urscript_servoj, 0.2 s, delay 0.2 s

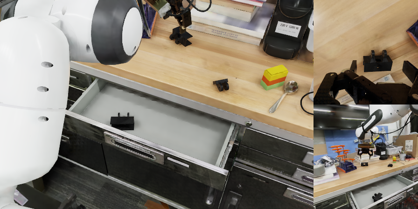R joints 15 44 -7 -68 3 124 35, 795 131 431, 19 0 -98, 44 90 9, 83. Camera -32 -257 1012, 60 33 -73, 48 -88 0
servoj([0.2553, 0.7658, -0.1250, -1.1834, 0.0476, 2.1588, 0.6067])
rq_move(2)

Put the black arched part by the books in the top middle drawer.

servoj([0.2394, 0.7976, -0.1188, -1.1519, 0.0834, 2.1610, 0.5934])
rq_move(1)
